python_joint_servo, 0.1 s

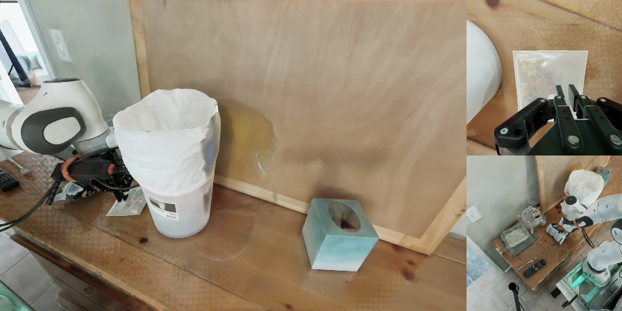R joints -18 -13 10 -162 -14 153 -19, 376 -73 27, 5 -15 -99, -39 91 -16, 14. Camera 75 -559 525, 75 34 -56, 44 -90 5
arm.servo_j([-0.323, -0.219, 0.177, -2.835, -0.241, 2.674, -0.330])
arm.gripper.move(0.014)

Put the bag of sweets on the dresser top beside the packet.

arm.servo_j([-0.335, -0.225, 0.177, -2.839, -0.262, 2.679, -0.318])
arm.gripper.move(0.000)
